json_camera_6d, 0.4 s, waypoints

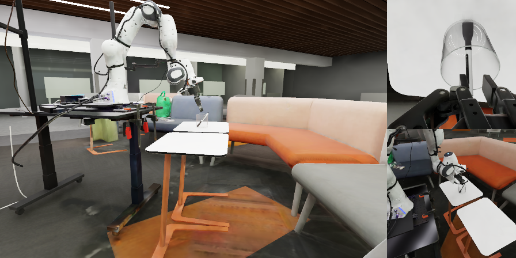R 52 -129 1412, 34 93 16, 4 -18 98, 25. Camera 256, 0 -98 -19
{"arm": {"position": [0.052, -0.129, 1.412], "rotation": [-0.938, 0.332, 0.099, 0.039, -0.183, 0.982], "gripper": 0.025}}

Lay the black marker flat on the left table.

{"arm": {"position": [0.070, -0.076, 1.421], "rotation": [-0.938, 0.333, 0.092, 0.032, -0.183, 0.983], "gripper": 0.024}}
